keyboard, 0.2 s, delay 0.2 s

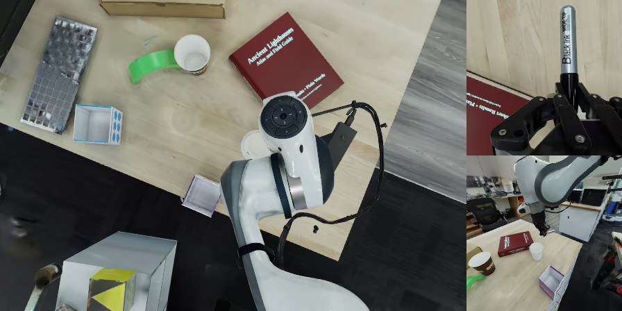R 146 889 39, 22 97 -11, -51 2 -86, 22. Camera 1026, 0 100 4, 100 0 0

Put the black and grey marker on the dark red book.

> d16 f11 w5 k1 l2 x22
